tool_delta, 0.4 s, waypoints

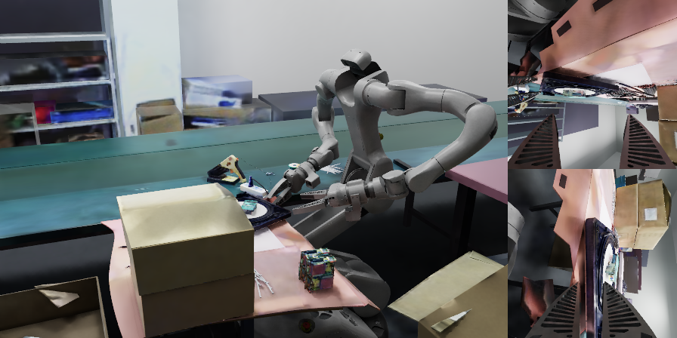R 75 790 1792, -68 34 -65, -25 -94 -24, 38. L 162 702 1565, -91 31 27, -28 1 -96, 119. Camera 822, 0 34 94, 100 0 0

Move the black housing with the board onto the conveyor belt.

R500500500500500500502 L503510482499501499501
